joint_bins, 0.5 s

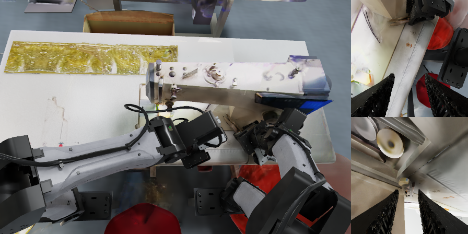R joints -35 71 26 -28 -24 113, 215 -299 16, 44 17 -88, -55 83 -12, 42. L joints -66 93 63 -34 1 2, 150 -123 96, 17 -41 -90, -93 -36 -1, 63. Camera -2 -2 723, 36 -9 -93, -4 -100 9

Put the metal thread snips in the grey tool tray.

128 128 128 127 127 127 103 128 127 127 128 128 127 173
